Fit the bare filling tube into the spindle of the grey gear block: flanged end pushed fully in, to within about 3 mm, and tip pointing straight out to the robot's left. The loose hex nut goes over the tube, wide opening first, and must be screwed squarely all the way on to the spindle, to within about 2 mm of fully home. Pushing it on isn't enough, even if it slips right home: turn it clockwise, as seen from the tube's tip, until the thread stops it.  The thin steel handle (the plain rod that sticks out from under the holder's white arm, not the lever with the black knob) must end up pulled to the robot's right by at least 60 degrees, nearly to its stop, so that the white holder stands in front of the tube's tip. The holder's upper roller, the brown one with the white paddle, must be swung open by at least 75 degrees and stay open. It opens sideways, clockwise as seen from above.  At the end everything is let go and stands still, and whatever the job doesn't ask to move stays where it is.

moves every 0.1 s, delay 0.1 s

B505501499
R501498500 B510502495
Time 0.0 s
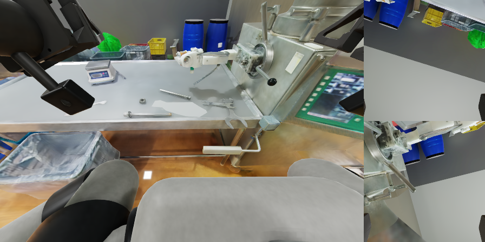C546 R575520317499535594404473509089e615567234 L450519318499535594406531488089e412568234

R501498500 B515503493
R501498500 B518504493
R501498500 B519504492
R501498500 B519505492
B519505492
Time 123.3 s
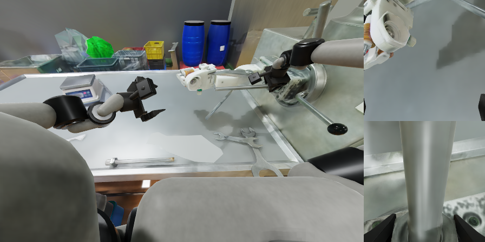C546 R612578382530590532495468595046e610516278 L481563339569535564532564431088e418508238

R500501500500500500460
R500501500500500500460
R501500501506499500490
R501500502513499500490
R500500502517499501490
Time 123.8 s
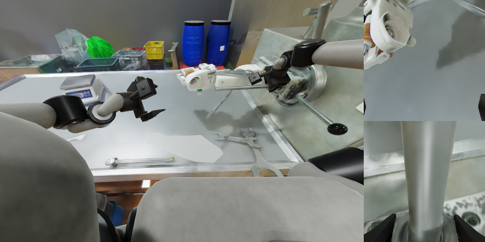C546 R612578382529589536494464593046e611517276 L481563339569535564532564431088e418508238

R501499502517499501490
R502500501517500501490
R502500501517500501490
R502499501517500501490
R502499502518500501490
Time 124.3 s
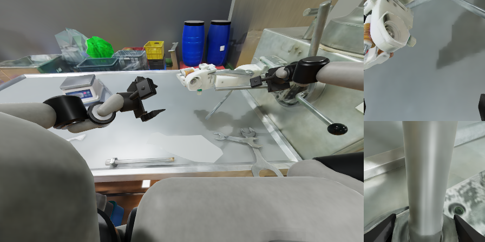C546 R612577383528575560494439579046e619526268 L481563339569535564532564431088e418508238

R502499502518500501490
R502499501517500501490
R502499501517500501490
R502499501518500500490
R502499501518500500490
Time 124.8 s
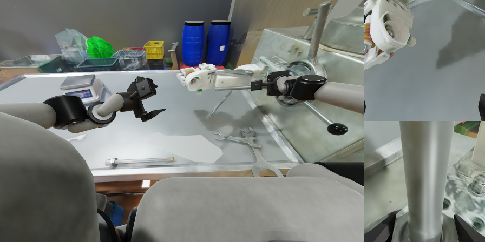C546 R612576383525555579494419558046e622536262 L481563339569535564532564431088e418508238

R502499501517500500490
R502498500517500501490
R500500500500500500490
R500500500500500500460
R501501500501500500460
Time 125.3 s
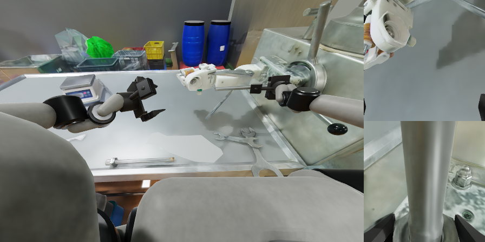C546 R612576384524541588495410543048e623541260 L481563339569535564532564431088e418508238

R501499500504500500460
hold
hold
R501500500501500500509
hold
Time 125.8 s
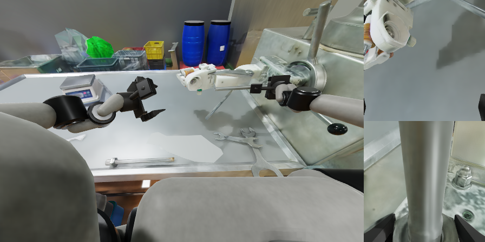C546 R612576384524540588495409542047e623541260 L481563339569535564532564431088e418508238

hold
hold
hold
R498498494501500500524
R496495489501500500524
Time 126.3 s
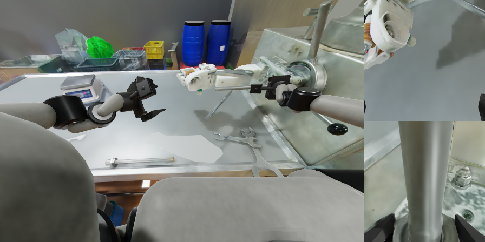C546 R612576384524539589495409541052e623542259 L481563339569535564532564431088e418508238

R490492479499501500515
R487488473
R481489476497497497500
R480496480493494494500
R476505483488491491500
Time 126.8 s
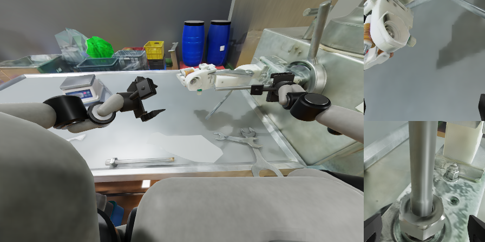C546 R605571373523540589491410543070e624551250 L481563339569535564532564431088e418508238

R470506486486489490500
R470506488486489490500
R470504489487488489500
R470504489487488489500
R471504489487489489500
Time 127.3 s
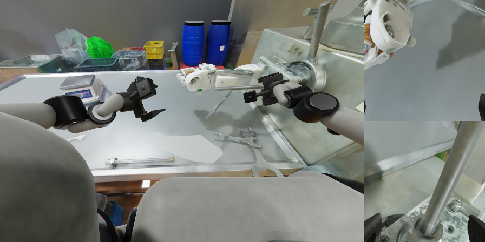C546 R592573367515556582467425557070e624553247 L481563339569535564532564431088e418508238

R469503490488489488500
R467502491488488488500
R467506491487488488500
R468506491487488488500
R467507492487488487500
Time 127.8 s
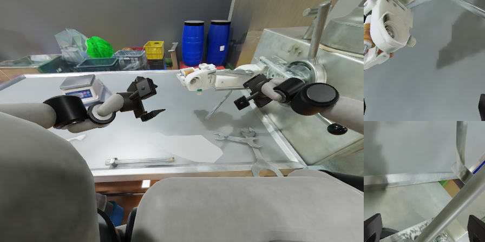C546 R577575362512569571444445562070e624546253 L481563339569535564532564431088e418508238

R466507493487488487500
R466510495487488487496e488471531
R468512496486488487500e485474532
R468518497486489488494
R466523495485489487500
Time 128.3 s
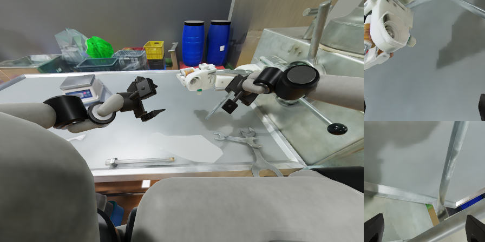C546 R560578360512580559423470557066e619532266 L481563339569535564532564431088e418508238

R465517497486488487495
R467514499487488487500
R469513500488488487494
R470516499487488486500
R479517502491492490500
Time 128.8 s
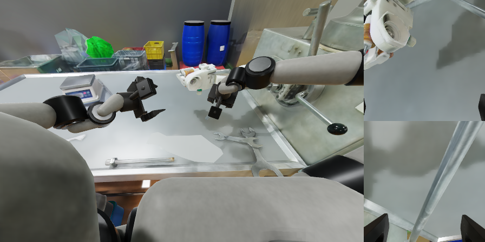C546 R544587358518589542410498543058e606518282 L481563339569535564532564431088e418508238

R487518505495495493500
R496519506497498496500
R500519506
R502517505
R501509504
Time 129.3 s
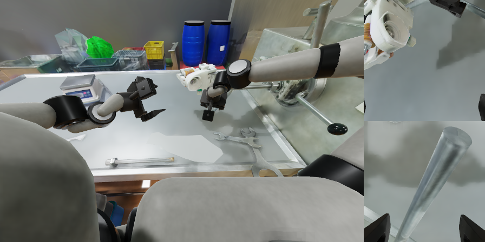C546 R540594361522590537408507538057e597517291 L481563339569535564532564431088e418508238

R501506504
R501507504
R502509504
R502509503
R502508504
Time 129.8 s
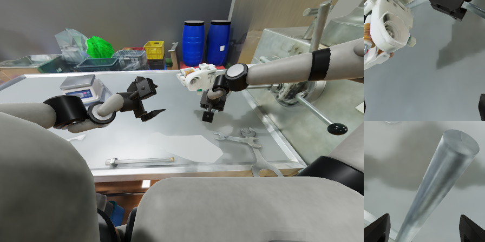C546 R541597363522590537408507538057e596518292 L481563339569535564532564431088e418508238

R502508504
R501506502
R500504500e496496502
R500502500e496495501
hold
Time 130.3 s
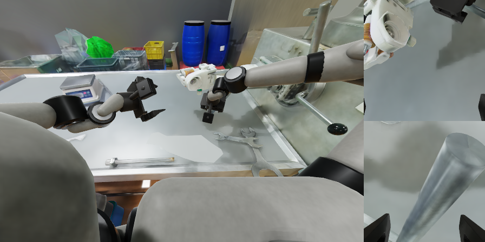C546 R541600364522590537408507538057e595519293 L481563339569535564532564431088e418508238

hold
hold
hold
hold
hold
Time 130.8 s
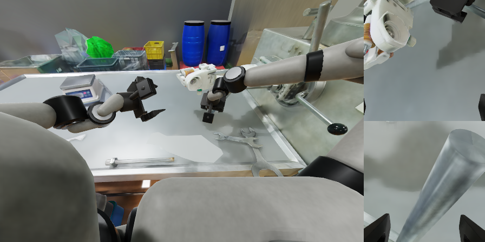C546 R541600364523590537408508538057e595518293 L481563339569535564532564431088e418508238

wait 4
R512500491499496497493
R524500481498493494493
R520499486498495496500
R523497490499496496500
R529498487499493494500
R523498490499496495500
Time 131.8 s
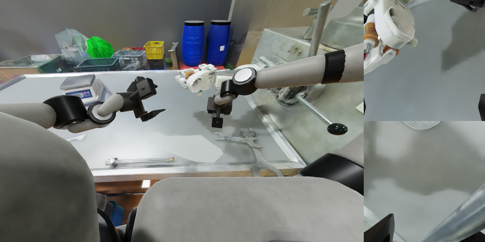C546 R549600357526589537405516527050e600516288 L481563339569535564532564431088e418508238

R524498491499497495492
R529498489499493493492
R524499492500496495495e519514483
R524498494500496496500e520519482
R531498492499493494500
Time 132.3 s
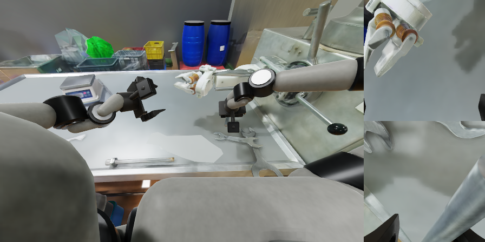C546 R561599352530587538405525518042e609518280 L481563339569535564532564431088e418508238

R526501494499497495495
R525500495500496496494
R531497497501493494500e518524479
R525498498500496496500e514524483
R526499499500497496500
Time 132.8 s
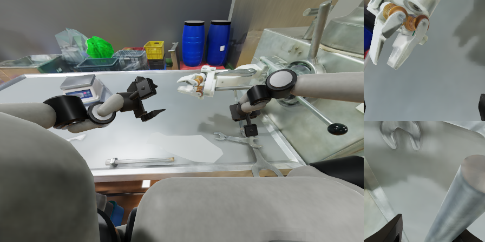C546 R574599348534585540406534506036e616525271 L481563339569535564532564431088e418508238

R534499500500494493500
R527499501501497495500
R526498503501497496500
R533498504501494494500e507521486
R527498504501497496500e505519488
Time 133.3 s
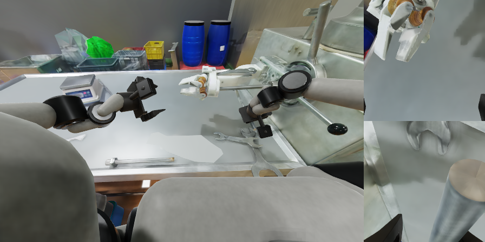C546 R586598348538582543410543497036e620532265 L481563339569535564532564431088e418508238

R526499506501497496500
R532500506501494494500
R527499506501497496500
R526499507501497496500
R530499510501493494500
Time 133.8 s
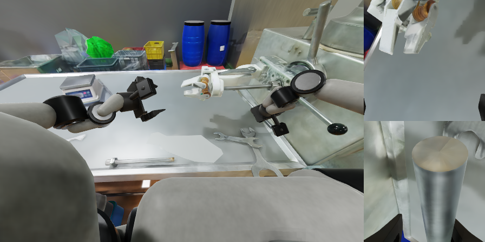C546 R598597351540578548414550490036e622539261 L481563339569535564532564431088e418508238

R526498509502496495500
R524498509502498496500
R522499509501496496500
R526498511502496495500
R516499506501498498500
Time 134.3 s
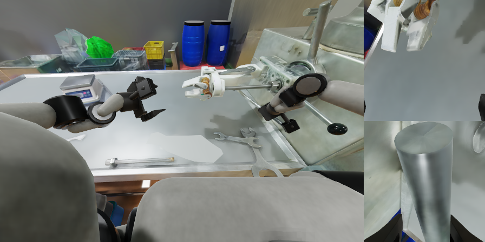C546 R609597355541574553420558482036e623541260 L481563339569535564532564431088e418508238

R513499505501499498500
R514500506501499498500
R516499507501499497500
R513500505501499498500
R511500504501499498500
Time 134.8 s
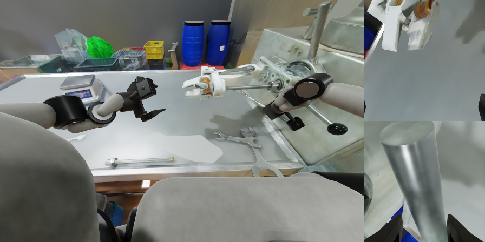C546 R614596358542572556423561479036e623542259 L481563339569535564532564431088e418508238

R510500504e501497500
R511500504501500498500e501497500
R509496507502499498500
R505494507502498499500
R504496505
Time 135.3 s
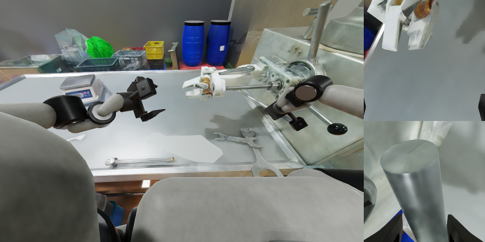C546 R617598359543571556426563477036e623541259 L481563339569535564532564431088e418508238

R504496504
R503496504
R503496504
R503496504
R503496503
R502496503
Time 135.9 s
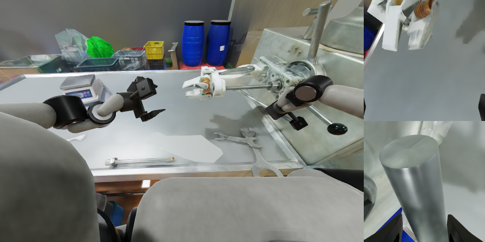C546 R618598360542571556426562476036e623541259 L481563339569535564532564431088e418508238

R502497502
R501498502
hold
hold
hold
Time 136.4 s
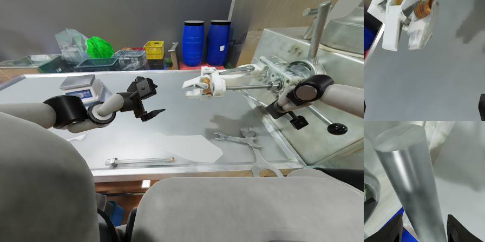C546 R618597360542571557426563477036e623541259 L481563339569535564532564431088e418508238

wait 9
R500501499500500500511 L515503504506498504493
R500501499500500500511 L529504508512496509493
R500503499500500500507 L531502504510498506500
R498503496499500500509 L531500505510498506493
R497499494499500500509 L530503509512495509493
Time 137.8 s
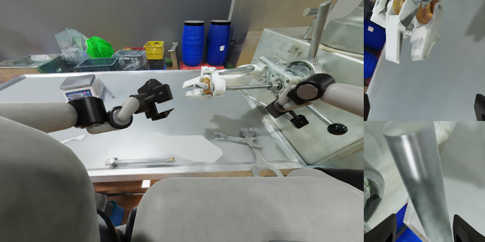C546 R618595361543569558426564478048e623541259 L489565342562533571529575441080e418510245

R497499495499500500505 L531502504509498507500
R492492490 L534501503509499507492
R488486484 L531503508513495509492
R489487487 L531502504510498506500
R491486487 L532508500507498505493
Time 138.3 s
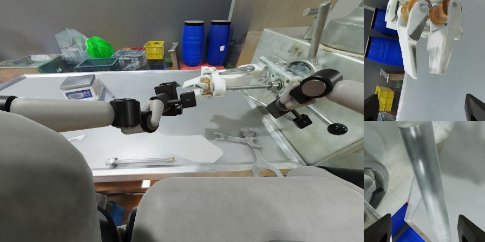C546 R615590357543569558426564479054e624542257 L503564346551526582519589460066e419516260

R489484483 L529510506510495509493
R488486487 L531506503508498504500
R492483488 L532508500506499504492
R492482485 L526504505509496507492
R489480486 L530503504509497506500
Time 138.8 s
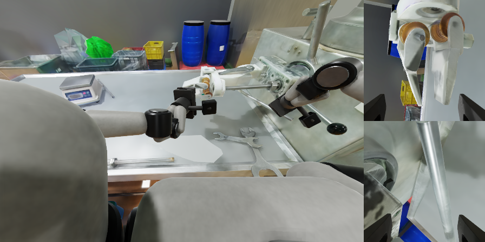C546 R611582351543569557426564479054e624543254 L514566349541519589509597475054e422534277

R495489493 L519504501504499503500
R496493493 L515502502504500502493e511524511
R496492492 L512502503505498503493e511525510
R494491492 L514508502503498503500
R496492494 L513506501502499503500
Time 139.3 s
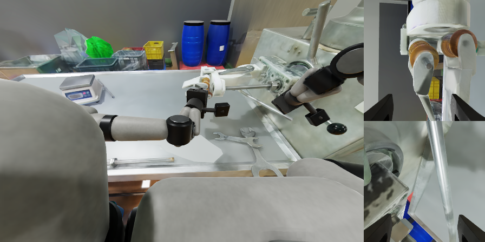C546 R608575347543569558426564479054e624542253 L523566351537511592503599487044e430545287

R497495495 L509503502502499503500
R499496495 L509501501503499502500e508516504
R498495495 L508501502503499502500e507519503
R498496495 L508507501501499501500
R498495496 L507507502501499502500
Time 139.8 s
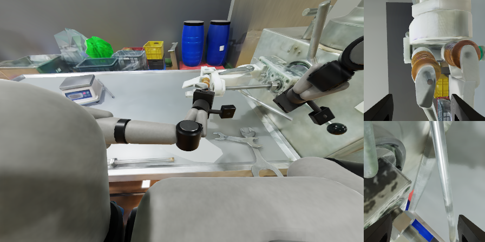C546 R607571345543569558426564479054e624542253 L527566352535508593499600492044e435550290

R499498497 L505504500
L502502500
R500502499
R501502499
R501502499
R499502499
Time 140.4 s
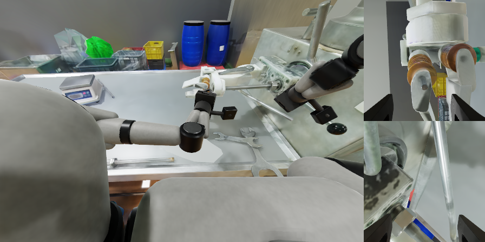C546 R606570344543569558426564479054e624541253 L528568352534508594498600492044e437551291

R499502499
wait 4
L497502510500500500495
L493504519500500500495
L493504515499500500495
L494509512498499501492
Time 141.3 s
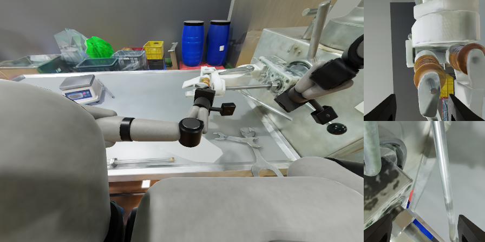C546 R606570344543570557426564478054e624541253 L528566357535506594498600495039e436551291

L498509513498500500495e498515496
L498507512e498517496
L501508507498500499496
L502509507
L503505509
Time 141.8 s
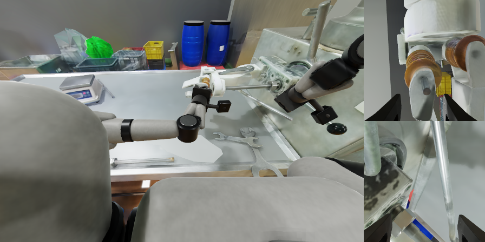C546 R606570344543570557426564478054e624541253 L526568362533507594497600493031e436554290

L504504503
L503505503
L503505504
L503505506
L504506506e503511500
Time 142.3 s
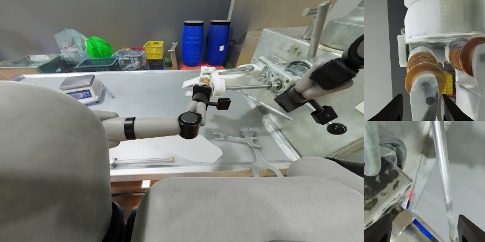C546 R606570344543570557426564478054e624541253 L527568365533507594497600494029e437555291

L503506504e502511499
L502506500499501500495
L502505498499501500495
L501504499499500500492
L500504499499500500492
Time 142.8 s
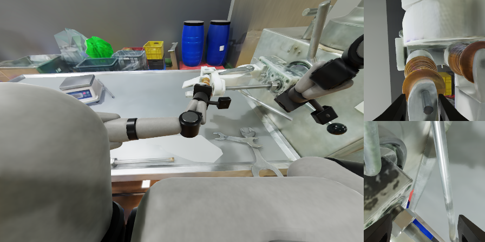C546 R606570344543570557426564478054e624541253 L528568367534508594497600493023e438557292

L501504499499500500492
L500503499499500500492
L500503499500500500493
L500502499500500500495
L500501500500500499495
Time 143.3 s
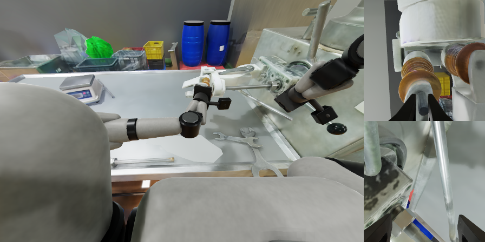C546 R606570344543570557426564478054e624541253 L528569367534509594497600492009e438557292

L500500500500500499495
L500501500500500500495
L499501500500500500495
L500500500500500500506
hold
hold
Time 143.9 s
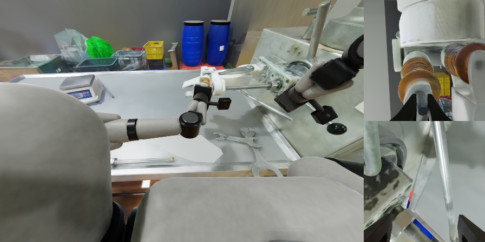C546 R606570344543570557426564478054e624541253 L528569367534508594497600492008e437557291

hold
L489501503500502500500
L478501506500505500500
L470502511501505500500
L467502514501503500500
